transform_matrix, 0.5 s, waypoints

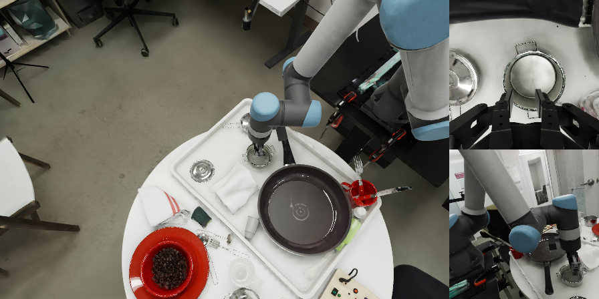R 407 -235 81, -4 -4 -100, 56 83 -6, 30. Camera 795 44 1017, -28 -33 -90, -74 67 -1
matrix: -0.827 0.560 -0.045 0.407 0.561 0.827 -0.040 -0.235 0.015 -0.058 -0.998 0.081; gripper: 0.030

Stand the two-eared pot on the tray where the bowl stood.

matrix: -0.711 0.701 -0.062 0.436 0.704 0.708 -0.055 -0.186 0.005 -0.082 -0.997 0.071
